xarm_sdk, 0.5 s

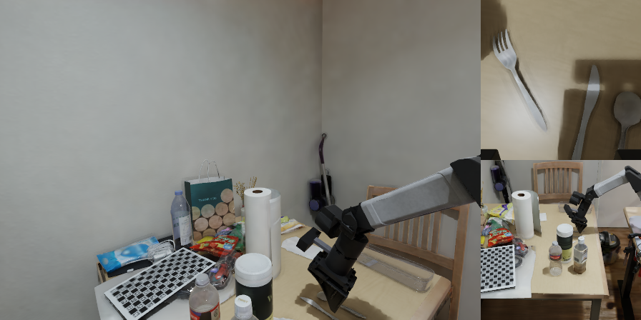R 449 -53 66, 38 14 -91, 26 -96 -4, 30. Camera 156 441 518, 80 -58 -14, -59 -80 -4
arm.set_servo_cartesian([448.5, -52.9, 66.0, -177.6, -23.9, 14.1])
arm.set_gripper_position(349)

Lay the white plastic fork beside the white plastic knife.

arm.set_servo_cartesian([468.9, -29.2, 95.2, -179.2, -42.5, 34.5])
